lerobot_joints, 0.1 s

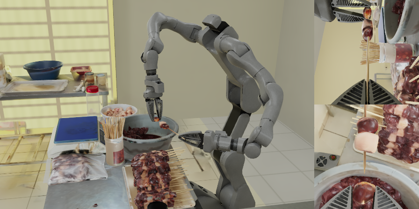R joints 64 3 -119 -84 83 -46 34, 425 156 230, -3 20 -98, 99 16 0, 33. L joints 82 50 -27 -67 90 -65 63, 384 404 225, 77 -64 -1, -1 1 -100, 2. Camera 968 1692 905, -32 -88 -34, -94 34 0
{"right_j1.pos": 63.8, "right_j2.pos": 2.8, "right_j3.pos": -119.4, "right_j4.pos": -83.8, "right_j5.pos": 83.0, "right_j6.pos": -45.8, "right_j7.pos": 33.7, "right_grip.pos": 27, "left_j1.pos": 82.0, "left_j2.pos": 49.6, "left_j3.pos": -27.5, "left_j4.pos": -67.1, "left_j5.pos": 89.9, "left_j6.pos": -65.2, "left_j7.pos": 63.4, "left_grip.pos": 2}

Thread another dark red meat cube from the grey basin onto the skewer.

{"right_j1.pos": 63.7, "right_j2.pos": 3.9, "right_j3.pos": -119.7, "right_j4.pos": -82.6, "right_j5.pos": 82.2, "right_j6.pos": -45.7, "right_j7.pos": 34.6, "right_grip.pos": 26, "left_j1.pos": 82.0, "left_j2.pos": 49.6, "left_j3.pos": -27.5, "left_j4.pos": -67.1, "left_j5.pos": 89.9, "left_j6.pos": -65.2, "left_j7.pos": 63.4, "left_grip.pos": 0}
